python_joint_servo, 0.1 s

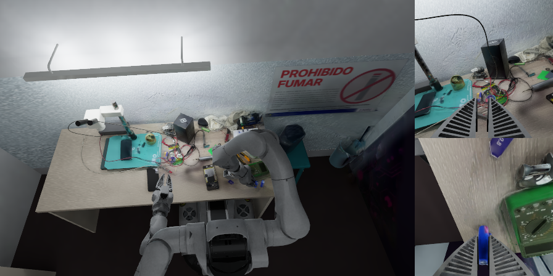R joints 37 7 -145 -105 112 -64 8, 346 -219 59, -7 -52 -85, 99 -13 0, 16. L joints 159 22 -19 -166 -13 27 10, 370 271 184, 93 -2 -37, -13 -95 -28, 17. Camera -146 49 1367, 53 -1 -85, -6 -100 -2
right.servo_j([0.643, 0.130, -2.538, -1.826, 1.957, -1.108, 0.140])
right.gripper.move(0.016)
left.servo_j([2.772, 0.386, -0.339, -2.901, -0.219, 0.467, 0.168])
left.gripper.move(0.017)

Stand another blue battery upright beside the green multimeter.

right.servo_j([0.614, 0.137, -2.550, -1.808, 1.953, -1.098, 0.129])
right.gripper.move(0.008)
left.gripper.move(0.018)
